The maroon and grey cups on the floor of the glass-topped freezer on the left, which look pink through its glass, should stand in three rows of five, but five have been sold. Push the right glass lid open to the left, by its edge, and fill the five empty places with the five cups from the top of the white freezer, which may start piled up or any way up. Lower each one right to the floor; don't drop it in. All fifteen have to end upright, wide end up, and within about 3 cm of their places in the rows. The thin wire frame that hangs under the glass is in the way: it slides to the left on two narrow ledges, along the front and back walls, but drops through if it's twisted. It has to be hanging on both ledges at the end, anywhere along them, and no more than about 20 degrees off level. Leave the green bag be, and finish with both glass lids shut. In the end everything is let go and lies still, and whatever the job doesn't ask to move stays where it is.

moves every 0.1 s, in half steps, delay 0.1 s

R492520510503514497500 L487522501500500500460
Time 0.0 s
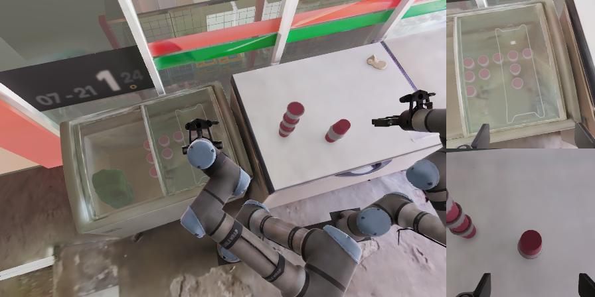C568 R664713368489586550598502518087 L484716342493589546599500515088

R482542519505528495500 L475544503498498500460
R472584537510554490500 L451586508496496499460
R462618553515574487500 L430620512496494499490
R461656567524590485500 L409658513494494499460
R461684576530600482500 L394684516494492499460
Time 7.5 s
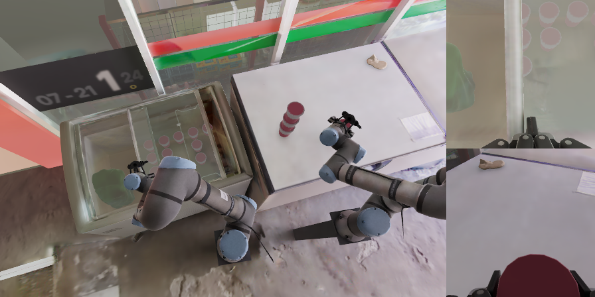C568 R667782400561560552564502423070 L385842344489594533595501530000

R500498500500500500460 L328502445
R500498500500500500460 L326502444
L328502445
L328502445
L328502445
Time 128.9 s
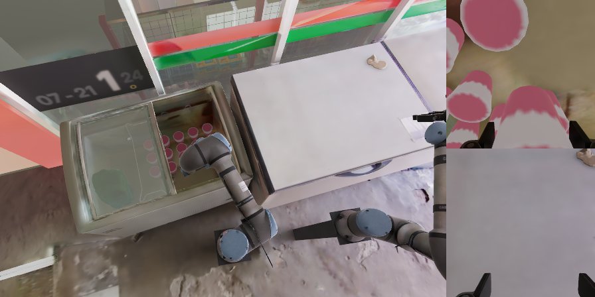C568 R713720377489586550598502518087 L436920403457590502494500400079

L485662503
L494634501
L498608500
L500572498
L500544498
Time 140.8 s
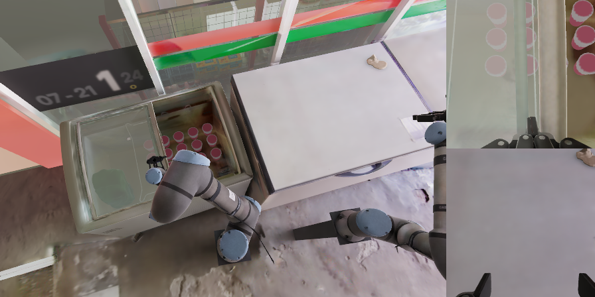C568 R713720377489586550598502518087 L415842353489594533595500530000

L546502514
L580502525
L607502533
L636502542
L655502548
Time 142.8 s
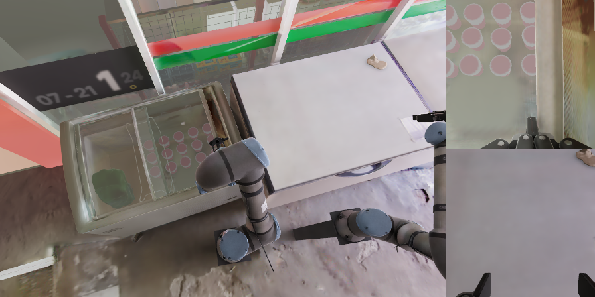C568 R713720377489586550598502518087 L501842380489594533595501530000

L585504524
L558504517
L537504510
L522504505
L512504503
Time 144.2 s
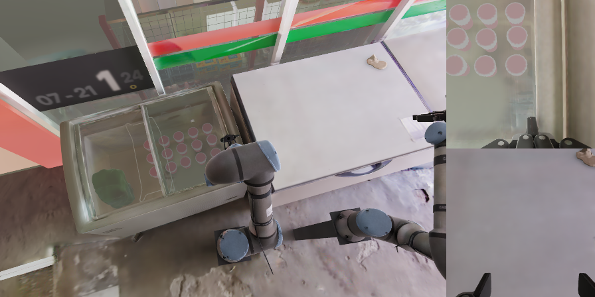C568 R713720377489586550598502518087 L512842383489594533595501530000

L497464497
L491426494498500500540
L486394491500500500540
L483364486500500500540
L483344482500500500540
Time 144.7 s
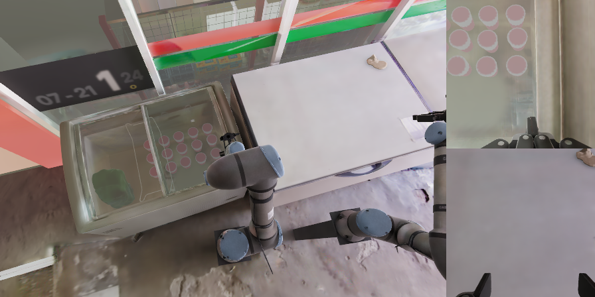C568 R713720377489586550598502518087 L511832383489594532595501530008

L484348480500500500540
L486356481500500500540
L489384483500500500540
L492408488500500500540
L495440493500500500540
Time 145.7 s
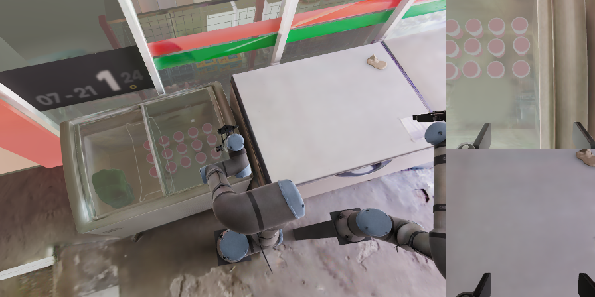C568 R713720377489586550598502518087 L509807379490594532595500530088

hold
hold
hold
hold
hold
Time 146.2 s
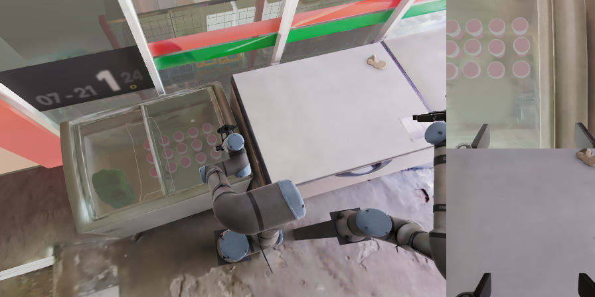C568 R713720377489586550598502518087 L509807379489594532595500530088

hold
hold
hold
hold
hold
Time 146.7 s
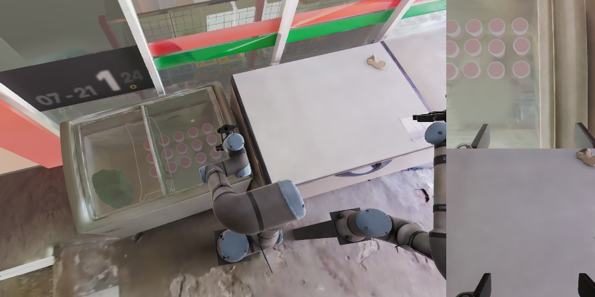C568 R713720377489586550598502518087 L509807379489594532595500530088

hold
hold
hold
hold
hold
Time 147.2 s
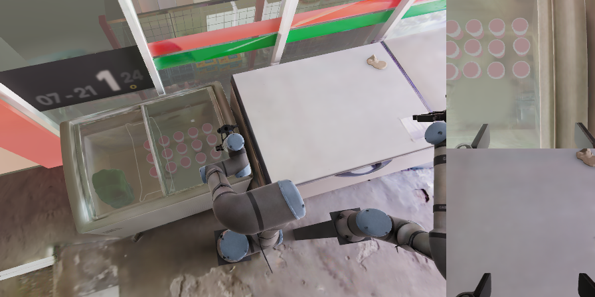C568 R713720377489586550598502518087 L509807379489594532595500530088

done
